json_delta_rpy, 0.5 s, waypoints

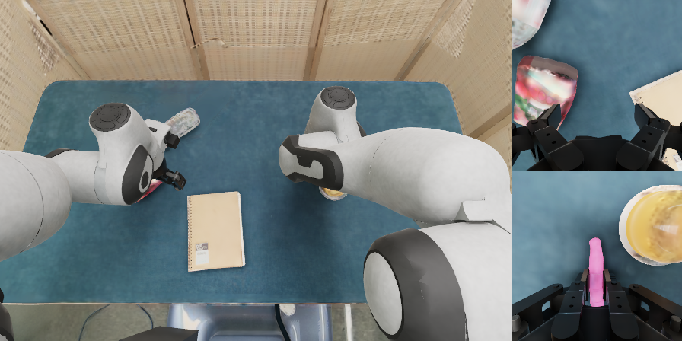R 590 -139 20, 0 0 -100, -98 -20 0, 15. L 469 268 78, 0 0 -100, -26 -96 0, 85. Camera 214 -11 851, 37 4 -93, 10 -100 0

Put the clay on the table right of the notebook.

{"right": {"position": {"x": -0.3, "y": -0.1, "z": 22.4}, "rotation": {"roll": 0.0, "pitch": 0.0, "yaw": 0.1}, "grip": 0.00}, "left": {"position": {"x": -8.4, "y": 67.1, "z": 7.6}, "rotation": {"roll": -0.2, "pitch": -0.3, "yaw": -11.7}}}
